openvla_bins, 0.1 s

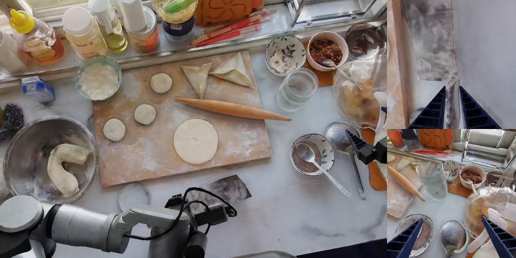R 407 -19 863, -41 -55 73, 86 -51 10, 103. L -20 223 940, 14 5 99, 26 96 -8, 25. Camera 1013, 0 -22 -97

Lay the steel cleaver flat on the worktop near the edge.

128 128 128 128 128 128 255 131 129 131 128 128 128 0
